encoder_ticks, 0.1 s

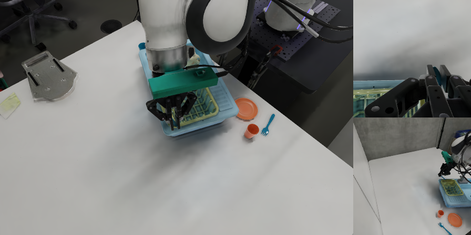R joints -7 35 9 -111 45 154 77, 665 62 176, 24 40 -89, 90 -44 5, 14. Camera 818 228 657, -32 -33 -89, -73 68 1
1970,2449,2151,781,2560,3797,2922,14

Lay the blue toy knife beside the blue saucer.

1973,2426,2144,762,2558,3796,2940,0
